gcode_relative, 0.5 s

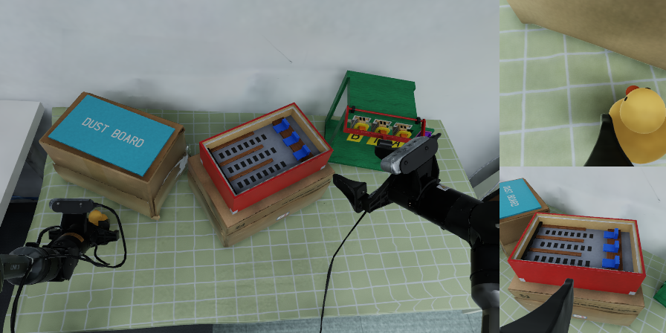R 315 -240 345, 70 51 -50, 59 -81 0, 100. L 302 303 38, 63 1 -78, 1 -100 -1, 43. Camera 5 2 849, 51 -7 -86, 1 -100 9

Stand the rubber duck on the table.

T1 G91 G1 X0.0 Y0.0 Z0.0 A0.0 B0.0 C0.0 S100.2
T2 G91 G1 X-0.5 Y0.0 Z-0.3 A0.0 B0.0 C0.0 S35.7
